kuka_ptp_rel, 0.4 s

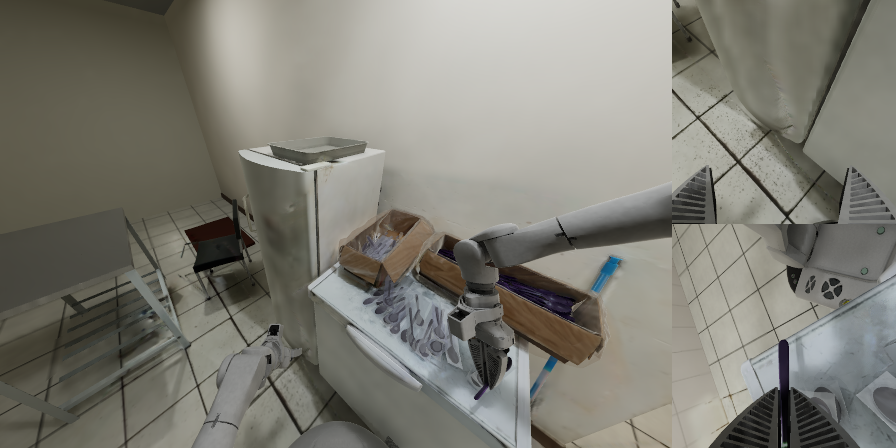R joints 71 -58 -159 -115 19 -18 71, 259 -371 78, -47 -15 -87, 82 31 -49, 7. L joints 68 -1 0 -103 1 55 0, 445 224 -177, 50 0 -87, 0 -100 0, 119. Base. Camera 58 25 663, 86 -1 -52, 0 -100 1

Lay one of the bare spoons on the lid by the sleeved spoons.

R: PTP_REL {A1 2.70, A2 -4.91, A3 -3.61, A4 2.21, A5 -2.97, A6 6.82, A7 -0.80}
R: GRIP(3.6)
